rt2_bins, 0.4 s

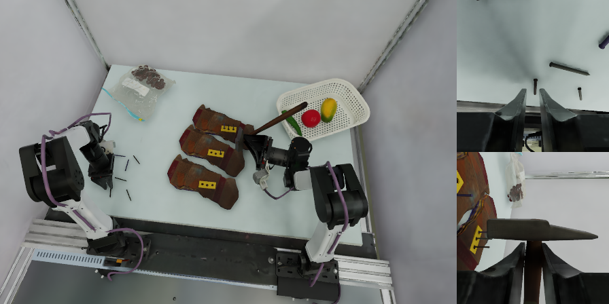R 373 -73 158, 16 99 -5, 2 4 100, 20. L 207 411 23, -16 -3 -99, 24 -97 -1, 16. Camera -91 -43 955, 46 3 -89, 10 -99 2

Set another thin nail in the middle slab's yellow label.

0 128 128 128 128 128 128 255 125 127 123 126 134 128 207
